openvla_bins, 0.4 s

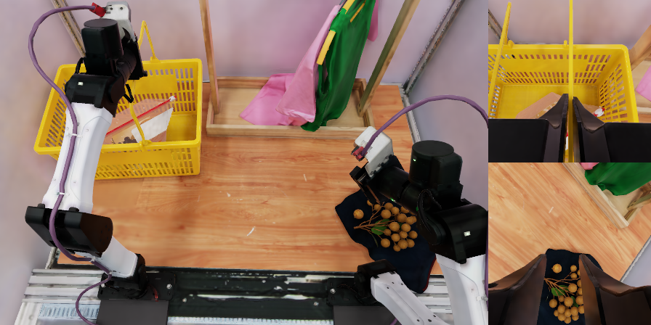R 252 20 724, -41 -37 83, 70 -72 2, 35. L -262 -247 818, -4 -61 79, 100 -4 2, 6. Camera 971, -1 -51 -86

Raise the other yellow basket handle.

128 128 128 128 128 128 102 128 128 128 128 127 128 114
